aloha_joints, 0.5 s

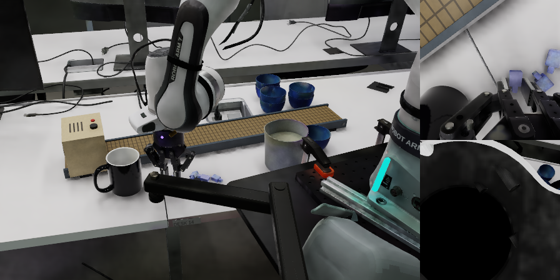R joints 33 56 2 -115 -8 171 -99, 430 322 19, -1 0 -100, -61 -79 0, 24. Camera -384 528 667, 79 -30 -54, -36 -93 0
[0.578, 0.973, 0.043, -2.006, -0.132, 2.981, -1.733, 0.27]

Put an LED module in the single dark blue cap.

[0.578, 0.978, 0.040, -2.006, -0.132, 2.989, -1.741, 0.25]
